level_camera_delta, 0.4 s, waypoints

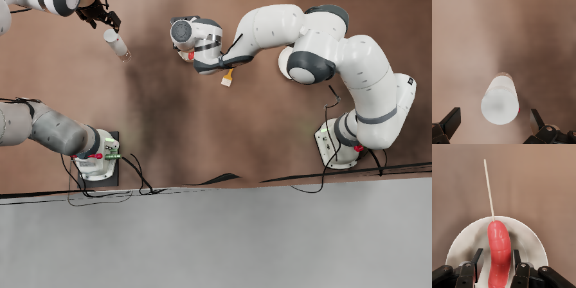R -119 1081 641, -2 93 37, 100 0 5, 41. L -433 908 622, 0 100 0, 98 0 -22, 88. Camera 1116, 0 98 17, 100 0 0

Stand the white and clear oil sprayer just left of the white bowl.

R503471488500500500499 L500501500500495500499
